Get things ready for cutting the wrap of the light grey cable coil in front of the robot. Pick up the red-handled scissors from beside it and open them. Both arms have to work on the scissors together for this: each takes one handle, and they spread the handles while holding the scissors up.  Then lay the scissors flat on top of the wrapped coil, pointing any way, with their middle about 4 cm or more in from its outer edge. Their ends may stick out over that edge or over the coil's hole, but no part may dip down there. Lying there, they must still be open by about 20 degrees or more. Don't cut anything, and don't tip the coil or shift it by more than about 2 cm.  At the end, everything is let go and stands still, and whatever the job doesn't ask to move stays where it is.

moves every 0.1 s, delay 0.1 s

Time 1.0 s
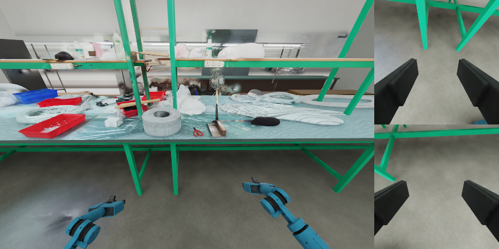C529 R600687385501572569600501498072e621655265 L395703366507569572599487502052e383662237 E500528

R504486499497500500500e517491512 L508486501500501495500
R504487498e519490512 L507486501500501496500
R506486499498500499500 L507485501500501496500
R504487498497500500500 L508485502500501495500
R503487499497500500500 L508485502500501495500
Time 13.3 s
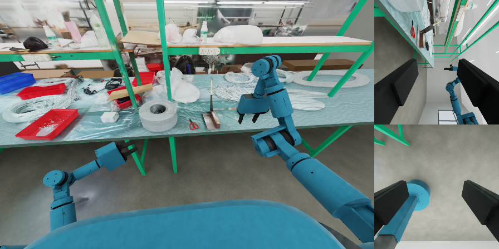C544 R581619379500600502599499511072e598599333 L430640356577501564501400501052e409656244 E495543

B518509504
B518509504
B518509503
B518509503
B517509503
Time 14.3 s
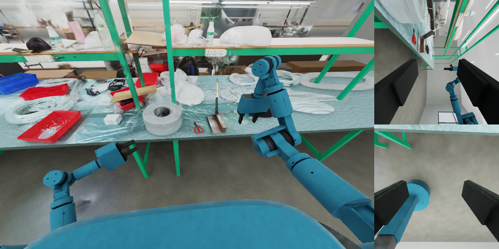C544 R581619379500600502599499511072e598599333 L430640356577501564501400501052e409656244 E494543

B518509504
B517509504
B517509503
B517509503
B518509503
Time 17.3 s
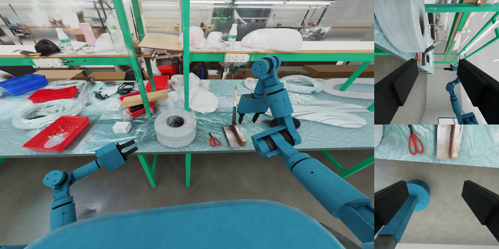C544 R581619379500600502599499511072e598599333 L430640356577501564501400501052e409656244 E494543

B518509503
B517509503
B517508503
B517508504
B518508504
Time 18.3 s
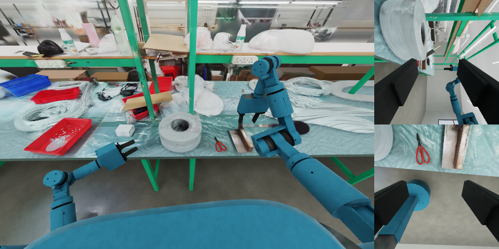C544 R581619379500600502599499511072e598599333 L430640356577501564501400501052e409656244 E494543

B517509504
B517509504
B517508503
B518508503
B518508503
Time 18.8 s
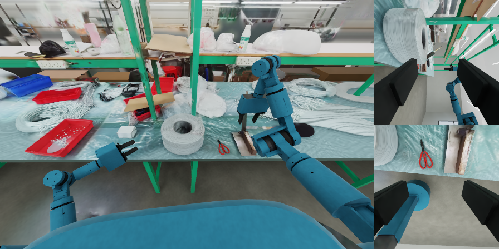C544 R581619379500600502599499511072e598599333 L430640356577501564501400501052e409656244 E494543

B518509503
B518509503
B517509504
B517509504
B517509503
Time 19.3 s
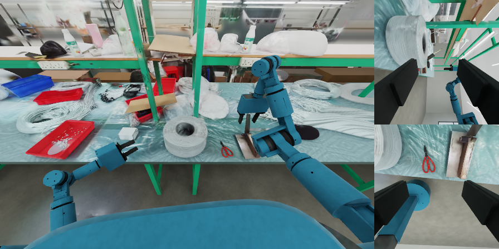C544 R581619379500600502599499511072e598599333 L430640356577501564501400501052e409656244 E494543

B518509503
B518509503
B518508503
B518508503
B518508503
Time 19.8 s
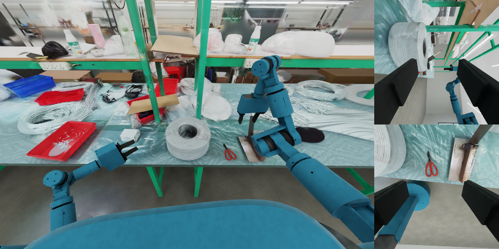C544 R581619379500600502599499511072e598599333 L430640356577501564501400501052e409656244 E494543

B518509503
B518509503
B517509503
B517509504
B517509504
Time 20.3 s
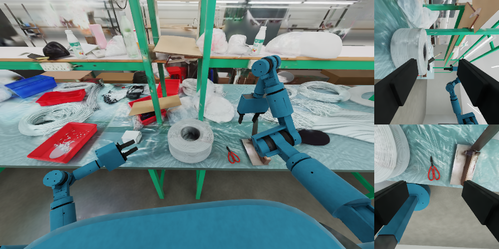C544 R581619379500600502599499511072e598599333 L430640356577501564501400501052e409656244 E494543

B518509504
B518509503
B518508503
B518508503
B517508503
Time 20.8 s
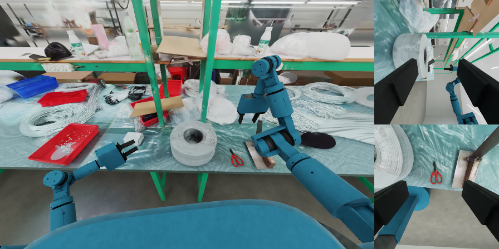C544 R581619379500600502599499511072e598599333 L430640356577501564501400501052e409656244 E494543

B517509503
B517509503
B518509503
B518509504
B518509503
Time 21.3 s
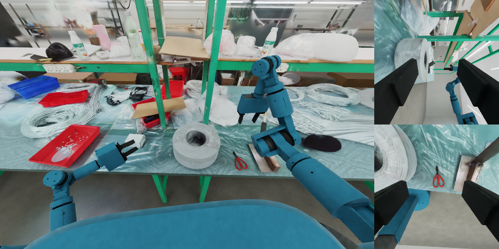C544 R581619379500600502599499511072e599599332 L430640356577501564501400501052e410656244 E494543

B513506503
B509504502
hold
hold
hold
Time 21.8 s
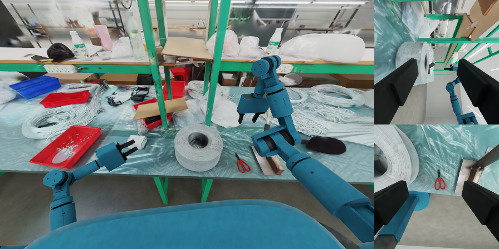C544 R581619379500600502599499511072e599600332 L430640356577501564501400501052e409656244 E494543

hold
R502507501e502505497
R510529500501501500500e515521489
R519556497502500500500e532540477
R527578488502499499500e545552463
R531591475501497498500e554556450
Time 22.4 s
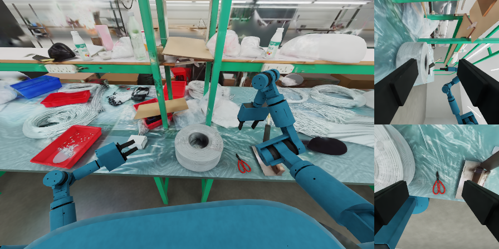C544 R586636379499600504599500512072e608610325 L430640356577501564501400501052e409656244 E494543

R530595460500495498500e557552440
R527590448498494499500e555543436
R521577442496493500500e548530439
R515558447496493500500e538518451
R509534464497496500500e523508470
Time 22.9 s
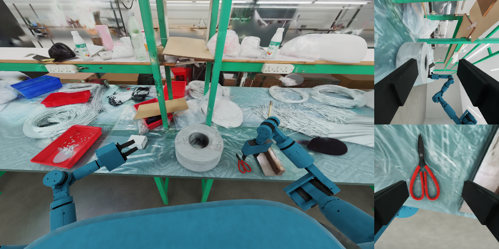C544 R598679357499600503597500522072e633632298 L430640356577501564501400501052e409656244 E494543

R504513485e509502489
R501502497
hold
hold
hold
R500502500500500500460
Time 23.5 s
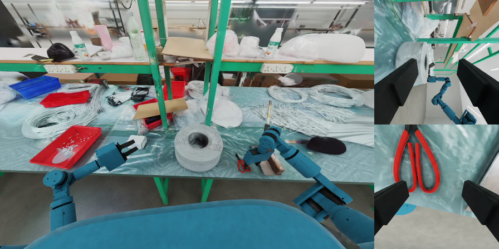C544 R600686350499600501597501525072e639634291 L430640356577501564501400501052e409656244 E494543

R500504501500500500460
R500504500500500500460
R499503500500500500475e506494502
R499503500500500500490e508492503
R502503501
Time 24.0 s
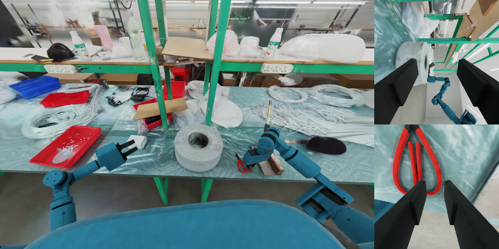C544 R599688350499600501597501525021e640633291 L430640356577501564501400501052e409656244 E494543

R501502501
R500502500
R500502500
R500502500e505494503
R500502500e506493503
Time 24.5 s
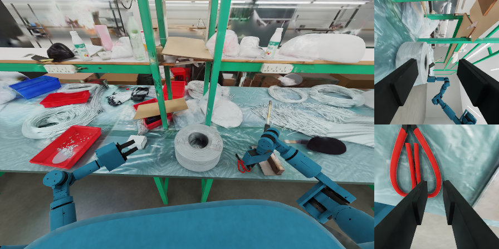C544 R599689351499600501597501525020e641632292 L430640356577501564501400501052e409656244 E494543

R501502501
R500502501
R500502500
R500502500
R500502500e504495503
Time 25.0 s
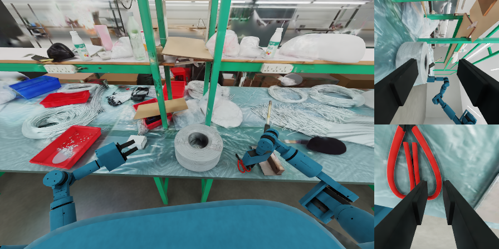C544 R599690351499600501597501525020e642631292 L430640356577501564501400501052e409656244 E494543

R500502500e505494503
hold
hold
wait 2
R502501502
R503503503
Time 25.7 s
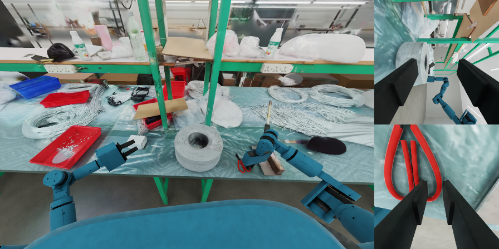C544 R599691351499600501597501525020e643630292 L430640356577501564501400501052e409656244 E494543

R502504502
R501504501
R501504500
R500504500e504495502
R500503500e505494503
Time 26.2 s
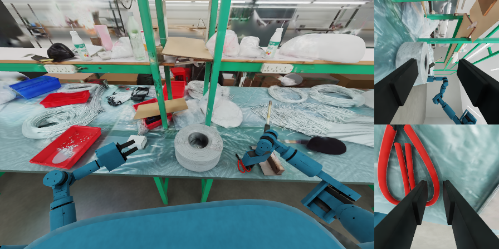C544 R599693352499600501597501525020e644630292 L430640356577501564501400501052e409656244 E494543

R502500500
R501500500500501499480
R500500500500501500480
R499500500500500500490
R500500500500500500491
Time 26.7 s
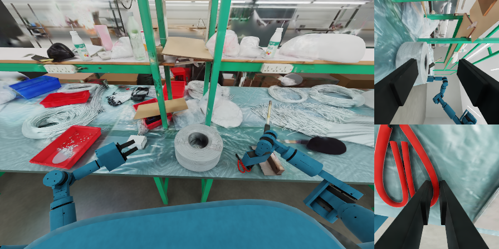C544 R600693352499600501597501524010e645628293 L430640356577501564501400501052e409656244 E494543

R500500500500500500491
R500494500
R500488500
R500485500
R500485500
R500485501
R500485501
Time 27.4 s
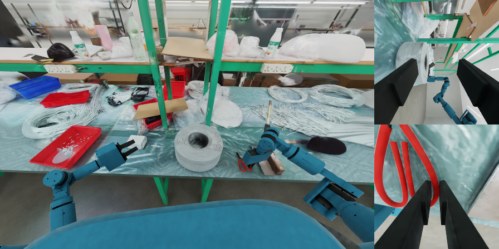C544 R600688351500600501597500525010e645627294 L430640356577501564501400501052e409656244 E494543

R500485501
R500486501e504491506
R499491501e504492505
R500490501
R500487500
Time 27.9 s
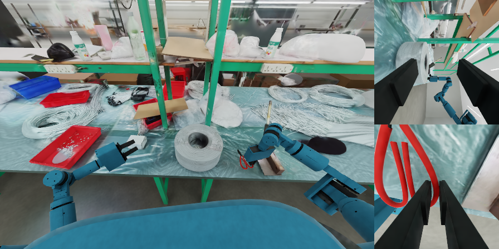C544 R600681352500600501597500524010e647624297 L430640356577501564501400501052e409656244 E494543

R500485500
R500485501
R500485501
R500485501
R500486501
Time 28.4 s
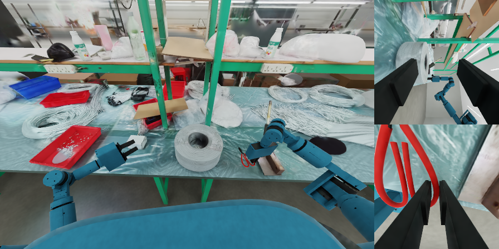C544 R600674352500600501597500525010e647622299 L430640356577501564501400501052e409656244 E494543

R500486500
R500490500
R499490501
R498487500
R498485501
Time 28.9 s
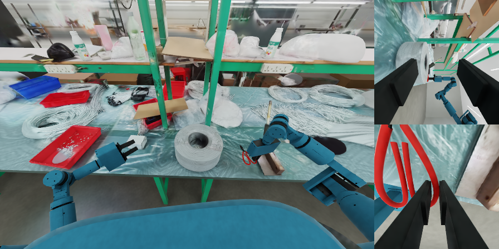C544 R600667351500600501597500524010e647619301 L430640356577501564501400501052e409656244 E494543

R498486501
R498486501
R498485500
R498485500
R498485501
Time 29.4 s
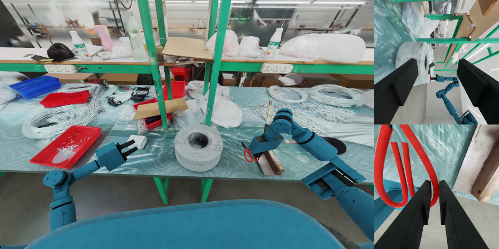C544 R600660351500600501597499524010e646617304 L430640356577501564501400501052e409656244 E494543

R498490501
R497491501
R496488500
R494486500
R495489500
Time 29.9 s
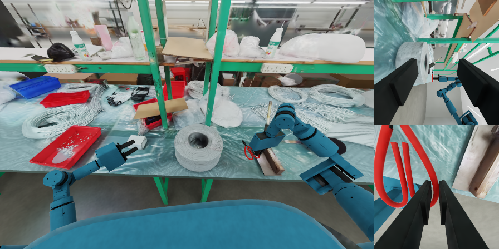C544 R599654351500600501597499524010e645615307 L430640356577501564501400501052e409656244 E494543

R498495501
Re496503500
Re496504500
hold
hold
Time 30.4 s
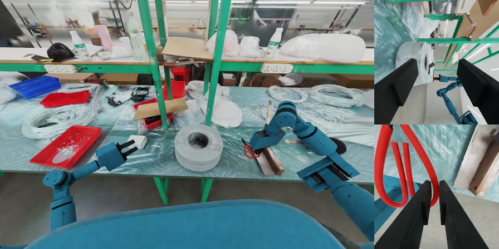C544 R597652351500600501597500524010e642615309 L430640356577501564501400501052e409656244 E494543

hold
R494500501e495501503
R477500504499501501491e481503510
R455500508e463506518
R436499510500501502491e447506524
R421496507500502502491e435505525
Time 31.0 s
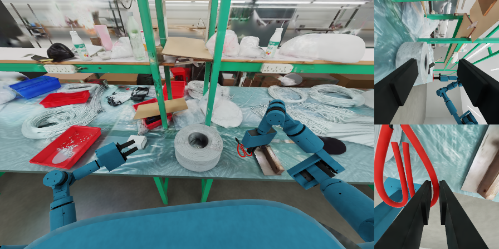C544 R585652354499600500598501522010e632616313 L430640356577501564501400501052e409656244 E494543

R411492502e424501524
R407488497500501501491e419497520
R409485491e420493513
R416483486501500500491e425490507
R429483484502500500491e436489502
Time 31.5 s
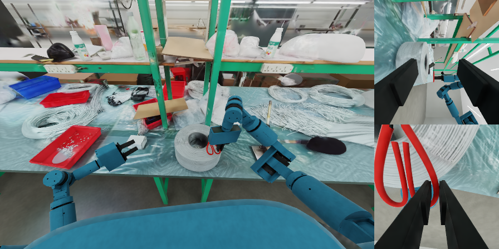C544 R536646351497600500598502518010e593615323 L430640356577501564501400501052e409656244 E494543

R447486485502500500491e451490499
R468491490e470493498
R487496496e488496499
R498498499
hold
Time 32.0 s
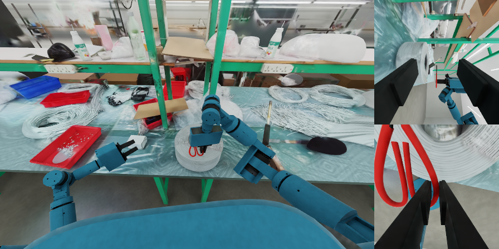C544 R520642346497600502598502518010e575612322 L430640356577501564501400501052e409656244 E494543

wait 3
L503501500e500500499
L512503503499501499500e500500498
L525505506498502500500e499501499
L538507506497504501500e499501498
L549508504497505501500e498502497
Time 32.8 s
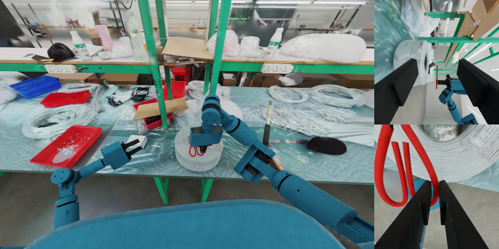C544 R520642347497600502598502518010e576612322 L437641358578502563501400502052e409657243 E494543

L558508502498505501500e499502496
L566507497499505501500e500502495
L571505491499506501500e501502495
L573503484500507501500e502502496
L571499480501506500500e503502496
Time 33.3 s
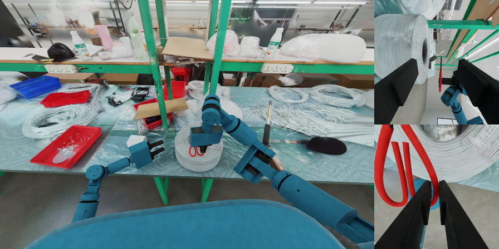C544 R520642347497600502598502518010e576612322 L474644357584505555503400505052e410658241 E494543

L567497476502506499500e503502495
L560495473502506498500e503501496
L549494474502505498500e503501496
L536494478502504499500e503501497
L521496486e502500498
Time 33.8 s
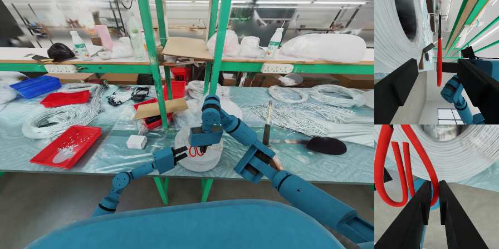C544 R520642347497600502598502518010e576612322 L501642346588501548501400501052e411659240 E494543

L508499495e501500499
hold
hold
hold
hold
L505499502500500499470
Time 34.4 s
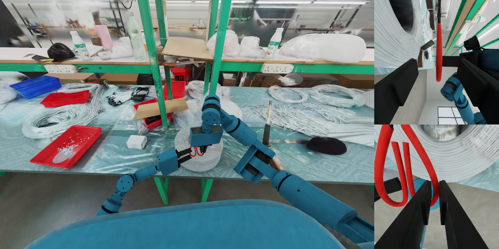C544 R520642347497600502598502518010e576612322 L504642344588501547500400501052e411659240 E494543

L508498504500500499470
L509498504500500500482e492498512
L507498504500500500495e487499513
L503500501501501501475
L501500500500500500476
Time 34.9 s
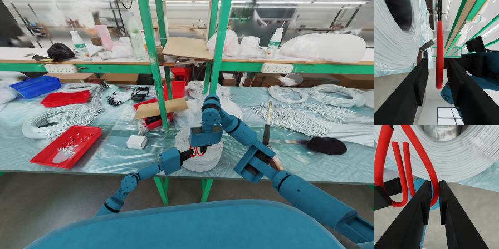C544 R520642347497600502598502518010e576612322 L508642345588500547500400501012e409658243 E494543

L500500500500500500488
L500500500500500500494
L500499500500500500494
L500499500500500500494
R502500502500496499491 L497500501500504500494
R504500503500492499491 L494500501500508500494
R505500504500492500491 L493499502500508501494
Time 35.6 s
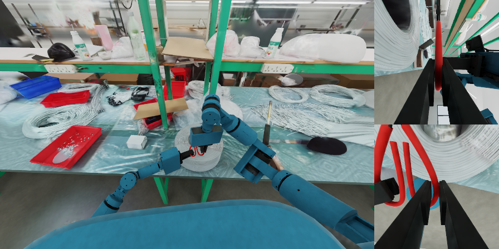C544 R521642347498600502597501524010e576612323 L507642346591500542500400501007e405657247 E494543

R504500503500494500491 L495499502500505500494
R504499503500495500491 L496500502500505500494e482493519
R504499503500495500491 L495500502500506500494e482492520
R504500503501495500491 L495499502500506500494
R504500503500495500491 L496499502500505500494
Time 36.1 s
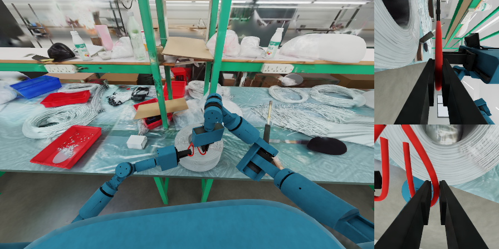C544 R523642349498600502594501534010e579611324 L505642346595500531500400501007e395654257 E494543

R503500502500495500491 L496499502500504500494
R502499502500496500491 L496499502500504500494
R503500502500496500491 L497499501500504500494
R502500502e497503497 L498499501
R502500502500498500491e496504497 L498499501500502500494
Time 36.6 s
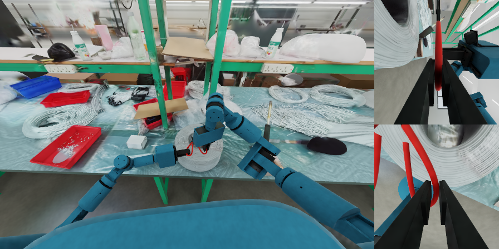C544 R524642350498600502591501542010e580610325 L503642346597500525500400501007e393652262 E494543

R501500501500498500491 L498500501500503500494
R501499501500497500491 L498499502500503500494
R502499502500497500491 L498499502500503500494
R502500502500497500491 L497499502500503500494
R502500502500497500491 L497499502500503500494
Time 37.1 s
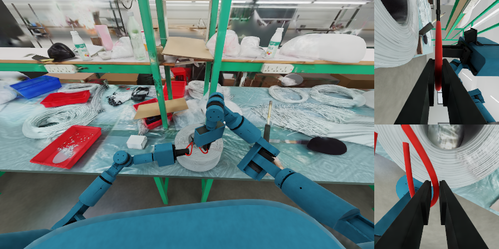C544 R525642351498600502589501546010e580611324 L502642347598500520500400501007e392650266 E494543

R502500502 L498499502500503500494
R502500502500498500491 L498500502500503500494
R502499502500497500491 L498500502500502501494
R502499502500497500491e497503498 L498499502500502501494
Re495504497 L498499500
